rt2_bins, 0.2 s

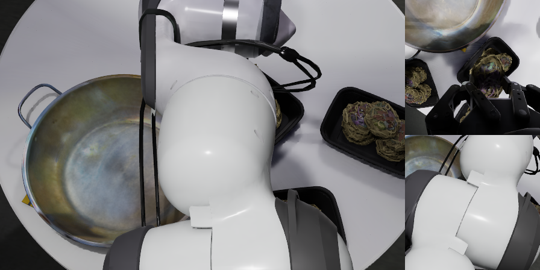R 629 -387 166, -1 -1 -100, 83 -55 0, 55. Camera 141 -13 1105, 40 -25 -88, -53 -85 0

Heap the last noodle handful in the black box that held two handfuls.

0 129 115 120 127 128 121 211
